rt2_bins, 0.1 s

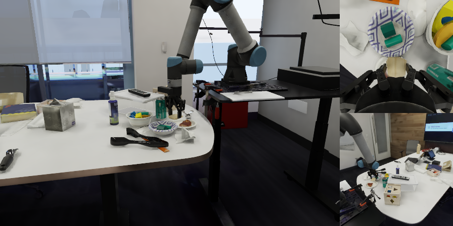R 451 256 73, -1 0 -100, 53 -85 0, 59. Camera 712 1554 478, -17 -94 -29, -98 18 -1

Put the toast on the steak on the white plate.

0 119 126 126 128 128 125 195
